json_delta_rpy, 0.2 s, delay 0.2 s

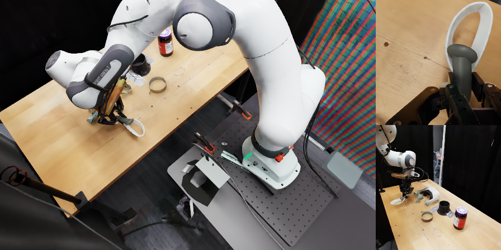R 443 343 64, -27 -23 -93, -50 86 -7, 26. Camera -88 427 913, 36 -29 -89, -64 -77 -1

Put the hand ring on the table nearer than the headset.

{"arm": {"position": {"x": 0.3, "y": 0.0, "z": -4.7}, "rotation": {"roll": 0.2, "pitch": -0.1, "yaw": 0.1}, "grip": 0.00}}
